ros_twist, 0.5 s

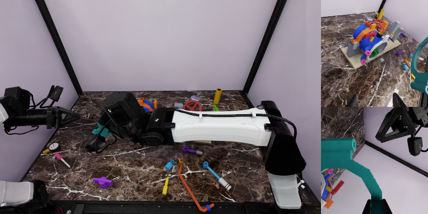R 202 174 280, 64 69 -32, -10 50 86, 13. L 264 323 220, 43 -82 -38, -72 -56 41, 44. Camera -173 -25 634, 76 3 -65, 2 -100 -2

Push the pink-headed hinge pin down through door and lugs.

right_twist: {linear: {x: 0.053, y: -0.007, z: -0.111}, angular: {x: 0.28, y: -0.01, z: -0.32}}
right_gripper: {position: 0.000}
left_twist: {linear: {x: 0.000, y: 0.000, z: 0.000}, angular: {x: 0.00, y: 0.00, z: 0.00}}
left_gripper: {position: 0.044}
